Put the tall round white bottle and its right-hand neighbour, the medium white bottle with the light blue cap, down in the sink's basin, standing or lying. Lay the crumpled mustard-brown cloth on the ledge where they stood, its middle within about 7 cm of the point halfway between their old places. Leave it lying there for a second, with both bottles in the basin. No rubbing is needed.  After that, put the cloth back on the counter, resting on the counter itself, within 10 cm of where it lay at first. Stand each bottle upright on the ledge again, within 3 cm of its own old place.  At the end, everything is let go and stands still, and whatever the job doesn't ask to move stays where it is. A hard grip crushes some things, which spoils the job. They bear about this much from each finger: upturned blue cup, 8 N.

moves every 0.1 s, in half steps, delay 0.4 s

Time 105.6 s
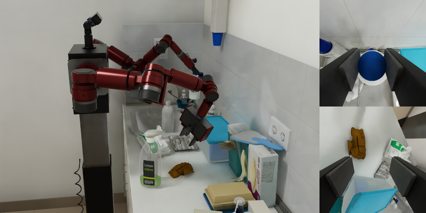C520 R527672598468588535440453565057e489583565 L560630754567574508513499401034e465619771

L529534540
L515564520
L507582509
L502596502
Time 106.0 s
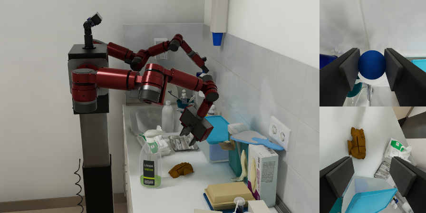C520 R527672598468588535440453565057e489583565 L574632769567574508513499401034e467610777

L500598500
L498592500
L498584502
L498558502
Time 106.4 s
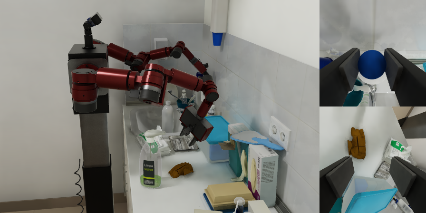C520 R527672598468588535440453565057e489583565 L577647772567574509513500401034e466616779

L498536502
L500516500
L500506500
hold
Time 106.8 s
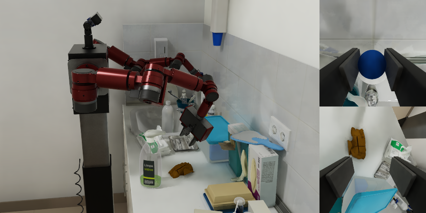C520 R527672598468588535440453565057e489583565 L577662772567574509513499401034e465625779

hold
hold
hold
L500510500
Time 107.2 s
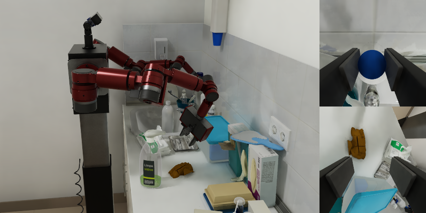C520 R527672598468588535440453565057e489583565 L576666772566574509514500401034e464627779

L498522500
L494534499502502500490
L494538501
L496532501
L498522500
L498516500
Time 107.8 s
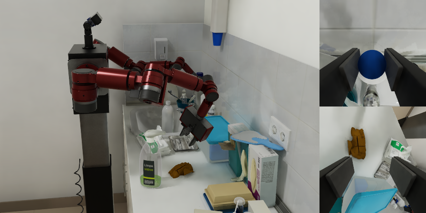C520 R527672598468588535440453565057e489583565 L576668772567574509513500401034e464629779

L498514500
L500508500500500500517
L500502502500498500517
L500500500500498500512
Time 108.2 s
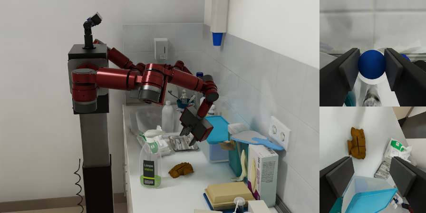C520 R527672598468588535440453565057e489583565 L576674772567574509513500401034e463632780

hold
hold
hold
hold
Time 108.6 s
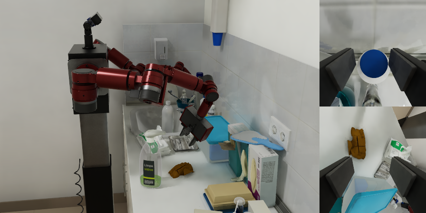C520 R527672598468588535440453565057e489583565 L576675772567574509514500401050e463633780

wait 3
L488488498
L478476497
L456456500500506502500
L433438503499510504500
L419436520499524506500
L411436535499536510500
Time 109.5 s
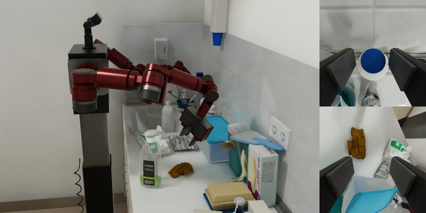C520 R527672598468588535440453565057e489583565 L574673771567574509514500401050e462635780

L406444542501538510500
L402450538501542510500
L393476528501544508500
L387492519503546506500
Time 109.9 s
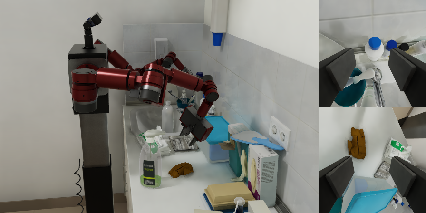C520 R527672598468588535440453565057e489583565 L556659774562578497495500400050e458642788

L390520508503544508507
L397534503503540506507
L418556493504530503500
L441570486502520500500
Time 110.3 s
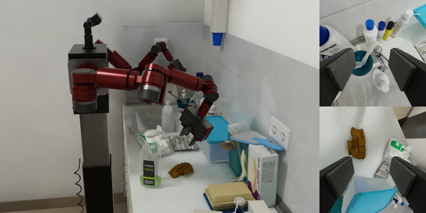C520 R527672598468588535440453565057e489583565 L536653779554582481466500406050e454645799

L458572482502512502500
L470568482502508502500
L479550487e468536480
L487532492500502500500e479526479
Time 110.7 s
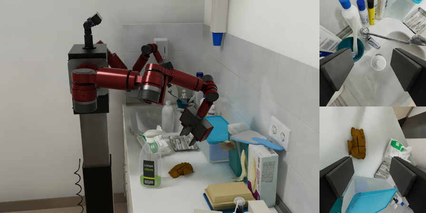C520 R527672598468588535440453565057e489583565 L515663777544584469441501419057e445656804

L495512493
L498504500
hold
hold
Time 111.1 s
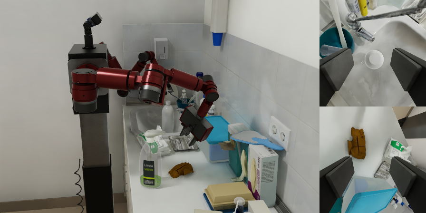C520 R527672598468588535440453565057e489583565 L511673775543585468438502421057e438663803

L500514498
L503526496
L503544494
L505558493
L503554494
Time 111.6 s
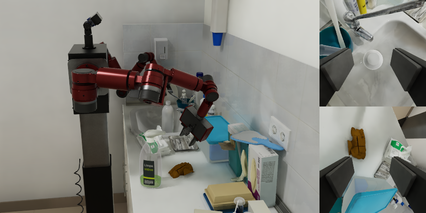C520 R527672598468588535440453565057e489583565 L511674774543584468438502421057e436665802

L501544496
L503532496e490510485
L500524498e494508483
L500510498500502502460
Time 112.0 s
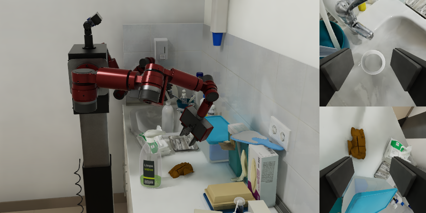C520 R527672598468588535440453565057e489583565 L512684773543584468438502421057e432669800

L500504500500502502460
L502500500500500500460
L500500500500500500469
L500500500500500500469
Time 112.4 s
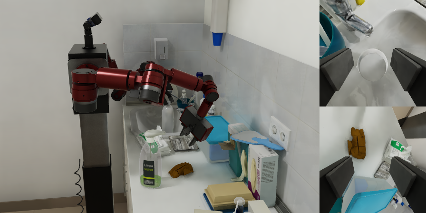C520 R527672598468588535440453565057e489583565 L513689773542585468438501422042e430671799

L500500500500500500469
hold
hold
hold
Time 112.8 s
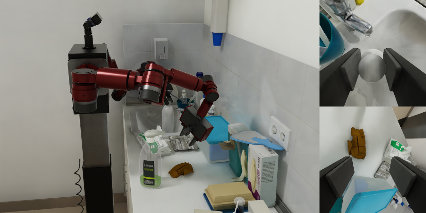C520 R527672598468588535440453565057e489583565 L513689773542585468437501422031e431670799

hold
L502482500498498498490
L506464501496498497490
L516424504495498495490
L521392511493498493490
L525374521497498496490
L526372532502498500490
L527366528504496501490e580406502
L521364523502492498490e573402494
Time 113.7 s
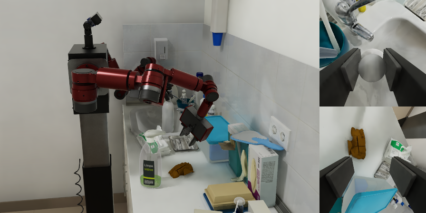C520 R527672598468588535440453565057e489583565 L515676774544583465438499421031e438664800

L519362511499488496490
L515364508499488496490
L525382507499480494490
L537400511499472494490
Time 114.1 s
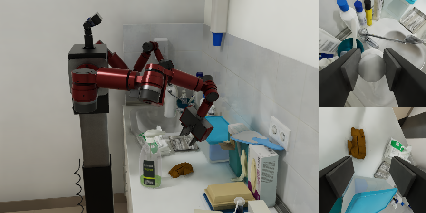C520 R527672598468588535440453565057e489583565 L518653779543584468441499420031e450649801

L552430515499464492490
L566452519497454490490
L584474519497450492490
L598484519499448492490
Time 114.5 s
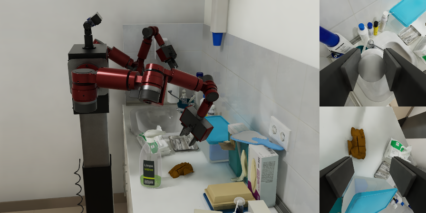C520 R527672598468588535440453565057e489583565 L523628782549583473452500412031e460631800

L609492518501458494490
L617496515501468496490
L601502513500476498490
L582506509500484498490
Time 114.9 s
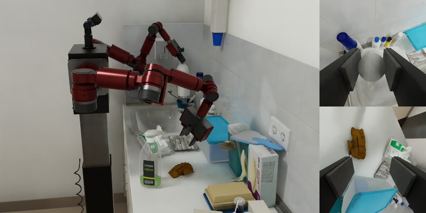C520 R527672598468588535440453565057e489583565 L542619787562578495491500400031e464620796

L556528505500490498490
L532548502500494500490
L514576500
L504590501
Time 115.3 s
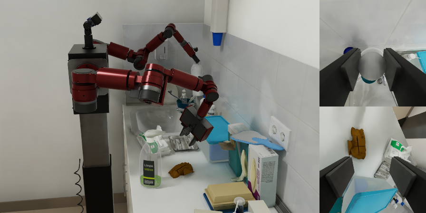C520 R527672598468588535440453565057e489583565 L564621790564577506510500401031e466611792

L500592500
L500586500
L500560500
L500536502
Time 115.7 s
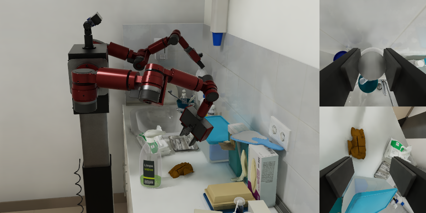C520 R527672598468588535440453565057e489583565 L568632790564577508513500401031e466613790

L500514500
hold
hold
hold
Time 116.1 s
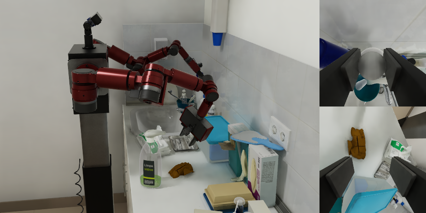C520 R527672598468588535440453565057e489583565 L568648790563577508513500401031e464624791

L500510500
L500522500502500500490
L498532502
L496536501502500500490
L498530502
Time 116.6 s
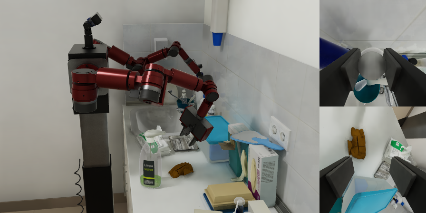C520 R527672598468588535440453565057e489583565 L568648790563577508513500401032e464626791

L498522500
L500514500
L500512500
L500506500502500500527
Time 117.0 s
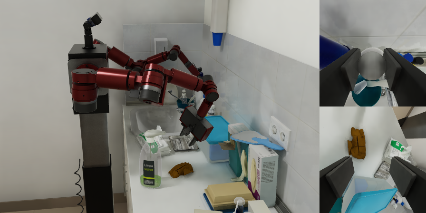C520 R527672598468588535440453565057e489583565 L568655790563577509513501401032e463630791

L500502500502500500527
L500500500500500500520
hold
hold
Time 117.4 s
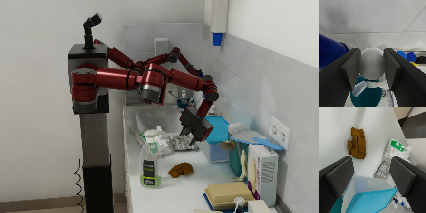C520 R527672598468588535440453565057e489583565 L568657790563577509513501401034e462632791

hold
hold
hold
hold
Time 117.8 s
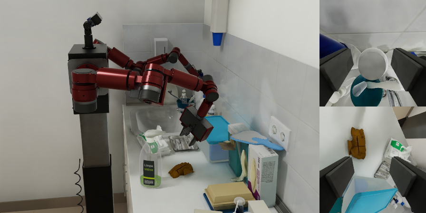C520 R527672598468588535440453565057e489583565 L568657790563577509513502401058e462632791

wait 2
L490488499
L482478498
L464456495
L449436491
L453438492
L461448493
L474464497
L484476498
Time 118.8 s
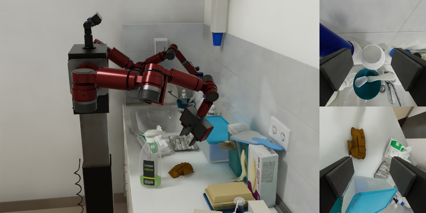C520 R527672598468588535440453565057e489583565 L562650789563577509513502401058e462633791

L492490499
hold
hold
hold
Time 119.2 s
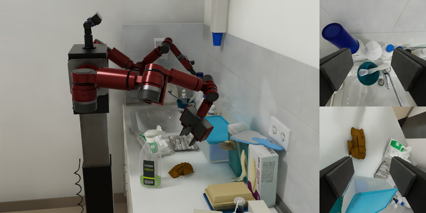C520 R527672598468588535440453565057e489583565 L554641788563577509513502401058e462633792

hold
hold
hold
hold
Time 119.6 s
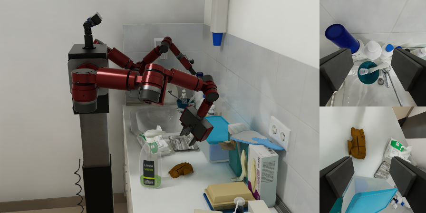C520 R527672598468588535440453565057e489583565 L554640788563577509513502401058e462633792

hold
hold
hold
hold
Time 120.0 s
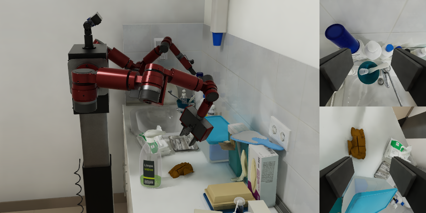C520 R527672598468588535440453565057e489583565 L554640788563577509513502401058e462633792

hold
hold
hold
hold
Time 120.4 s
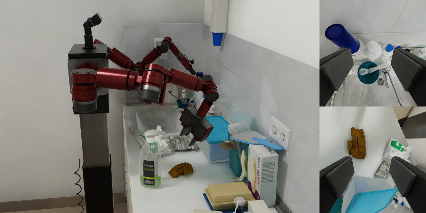C520 R527672598468588535440453565057e489583565 L554640788563577509513502401058e462633792

done
